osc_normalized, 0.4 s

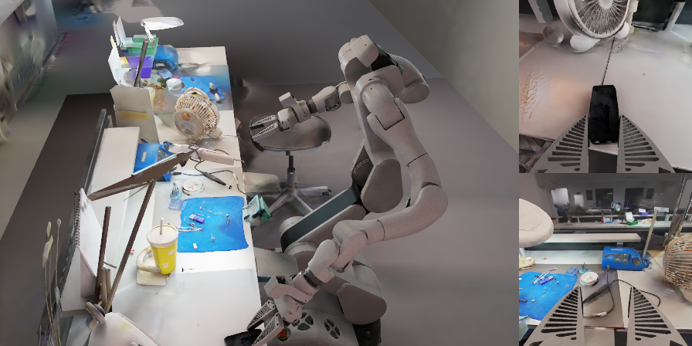R 349 -246 198, 92 4 -40, 3 -100 -2, 81. L 433 622 34, 66 12 -74, 18 -98 0, 50. Camera 516 1569 1246, -8 -82 -56, -99 10 0

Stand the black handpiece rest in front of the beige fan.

[0.012, 0.146, -0.027, -0.054, 0.054, 0.252, -0.37, -0.036, -0.182, 0.238, 0.013, 0.001, -0.140, 0.24]
